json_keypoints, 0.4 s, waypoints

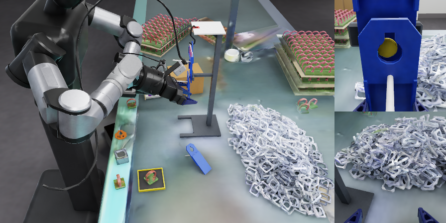R 493 -146 307, 84 25 -49, 29 -96 1, 55. L 484 22 237, 100 2 -8, 2 -100 0, 44. Camera 384 -1032 962, 1 78 -63, 100 -2 -1
{"right": {"points": [392.5, -176.6, 365.8, 481.7, -110.5, 307.0, 503.7, -181.8, 307.5]}, "left": {"points": [364.4, 19.6, 246.8, 484.6, -10.0, 236.8, 483.3, 53.8, 236.6]}}

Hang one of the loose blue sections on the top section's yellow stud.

{"right": {"points": [392.3, -176.4, 365.5, 481.6, -110.4, 306.8, 503.5, -181.4, 307.3]}, "left": {"points": [366.8, 20.9, 246.4, 486.9, -1.4, 236.2, 485.7, 49.0, 236.2]}}
